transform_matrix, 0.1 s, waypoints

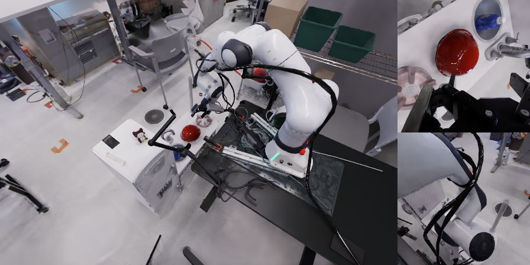R 564 -47 187, 27 48 -84, 38 74 55, 88. Camera 46 609 1172, 35 -46 -81, -80 -61 0
matrix: -0.882 0.384 0.273 0.564 0.471 0.742 0.478 -0.047 -0.019 0.550 -0.835 0.187; gripper: 0.088

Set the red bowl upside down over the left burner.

matrix: -0.885 0.374 0.277 0.566 0.465 0.739 0.488 -0.046 -0.022 0.560 -0.828 0.186; gripper: 0.087
